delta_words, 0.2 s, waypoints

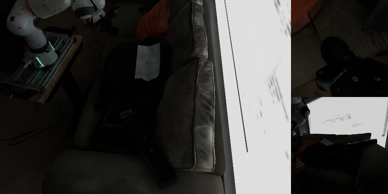R -305 1214 1439, 30 95 6, -55 22 -80, 4. Camera 1269, 0 84 54, 100 0 0

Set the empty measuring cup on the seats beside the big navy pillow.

R right 6 down 6 away 10 tipaway 1 close 3
